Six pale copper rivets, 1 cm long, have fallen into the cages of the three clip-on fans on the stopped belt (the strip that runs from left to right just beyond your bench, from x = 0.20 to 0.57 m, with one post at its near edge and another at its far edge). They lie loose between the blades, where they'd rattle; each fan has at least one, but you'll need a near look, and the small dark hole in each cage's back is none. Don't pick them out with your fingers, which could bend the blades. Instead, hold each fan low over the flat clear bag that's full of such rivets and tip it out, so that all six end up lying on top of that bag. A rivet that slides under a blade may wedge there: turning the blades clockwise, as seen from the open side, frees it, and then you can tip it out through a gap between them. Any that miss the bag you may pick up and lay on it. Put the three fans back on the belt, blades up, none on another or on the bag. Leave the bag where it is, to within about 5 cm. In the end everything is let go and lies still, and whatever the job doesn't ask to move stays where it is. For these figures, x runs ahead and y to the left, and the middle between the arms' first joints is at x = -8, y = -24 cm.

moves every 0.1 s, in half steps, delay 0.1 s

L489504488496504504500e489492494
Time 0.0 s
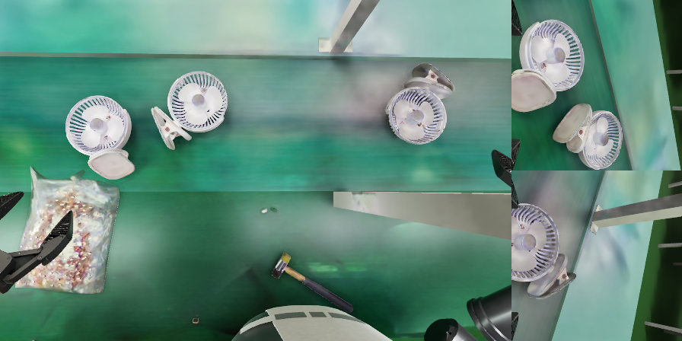C585 R628639276466557574591501541093e595633175 L408641246528559575593501464093e442618135

L463510461485514514500e458466476
L426514424472526529500e420430460
L399508400461538537500e392398456
L388494391452546540500e381376470
L391478402449550537500e381366491
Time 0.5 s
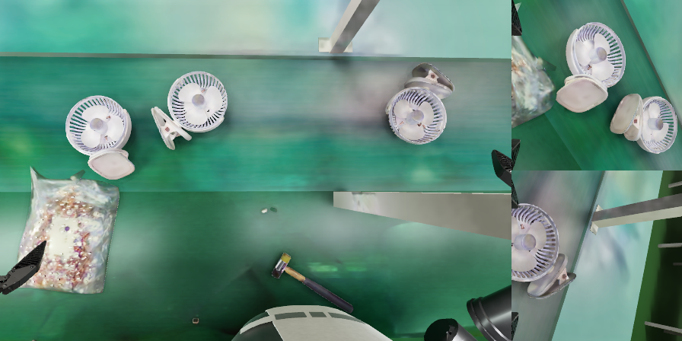C585 R628639276466557574591501541093e595633175 L391642227529582549579509439093e427603131

L405468422452548531500e396376513
L428466447461540523500e420400523
L456476470474526513500e451438521
L481490488489510505500e480474511
L494498497
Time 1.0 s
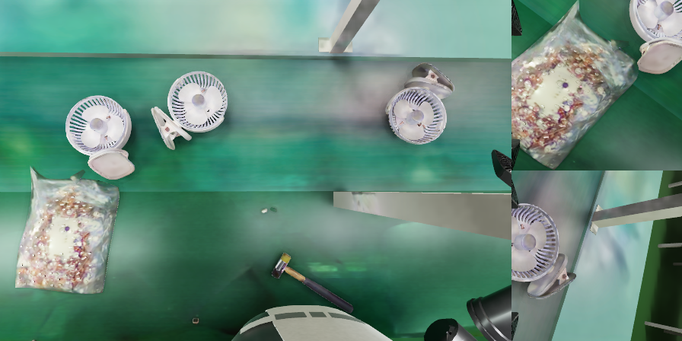C585 R628639276466557574591501541093e595633175 L376636215523596516556501417093e409582132

hold
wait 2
L500502503e500500500
L503506509503500500500e500502500
L508510520509500497500e503506500
L515516530513498496500e504510499
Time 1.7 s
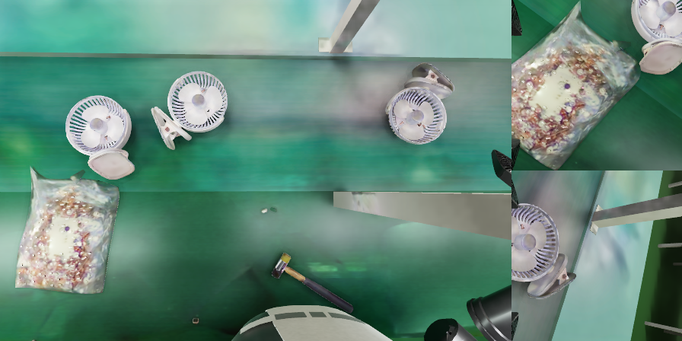C585 R628639276466557574591501541093e595633175 L377637217524595519556502417093e408582133

L520522539516496496500e507512499
L526524547517496495500e507516499
L531526556520494495500e507518502
L535528563523492492500e508520500
L542528568524492491500e510524502
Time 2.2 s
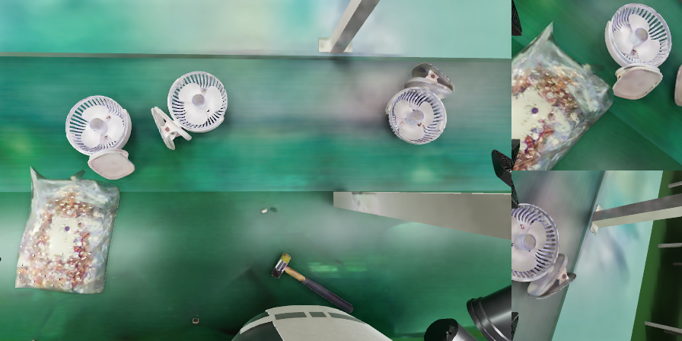C585 R628639276466557574591501541093e595633175 L382643231526590536561514422093e410586133

L542528573527490491500e511526503
L547526576529488489500e513526502
L550524576527484488500e514528503
L553520579529482487500e515530505
L556516579527482485500e515532505
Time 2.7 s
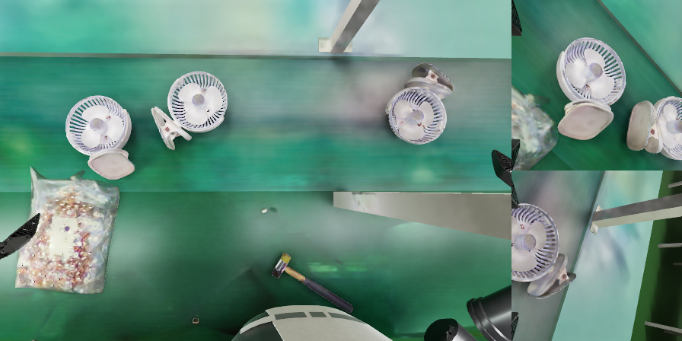C585 R628639276466557574591501541093e595633175 L392648251526574562573527437093e413592133

L555516575526480484500e517532506
L553512574526476484500e517534506
L553512568525474482500e520534506
L555510564523474481500e521534508
L554512557520472481500e521534508
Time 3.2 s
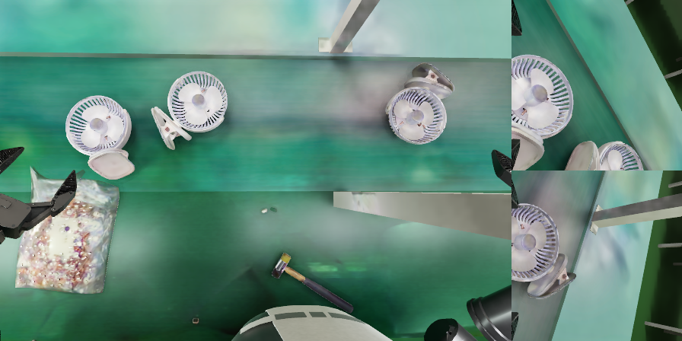C585 R628639276466557574591501541093e595633175 L403650270518554582588528462093e417600135

L555512550518470481500e522534509
L557514543513470479500e524534511
L557516537510470479500e522534512
L556516530508470482500e522532512
L559518521505472482500e524530513
